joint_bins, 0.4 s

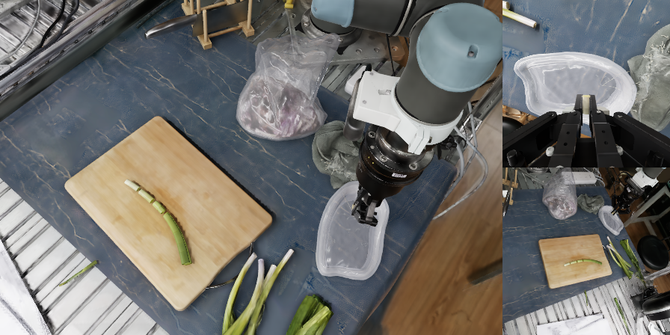R joints 24 -85 102 -107 -90 93, 422 304 85, 1 0 -100, -92 -39 -1, 10. Camera 793 317 754, -41 -27 -87, -60 80 4

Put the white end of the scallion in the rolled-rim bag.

128 133 139 111 128 128 27
